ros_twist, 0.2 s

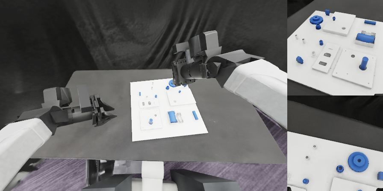R 463 -123 174, 66 19 -73, 27 -96 -1, 32. L 344 182 130, 37 -82 -43, -91 -41 0, 35. Camera 157 37 547, 54 1 -84, -4 -100 -4

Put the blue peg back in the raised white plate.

right_twist: {linear: {x: -0.107, y: 0.109, z: -0.005}, angular: {x: -0.01, y: 0.04, z: 0.28}}
right_gripper: {position: 0.032}
left_twist: {linear: {x: 0.000, y: 0.000, z: 0.000}, angular: {x: 0.00, y: 0.00, z: 0.00}}
left_gripper: {position: 0.035}
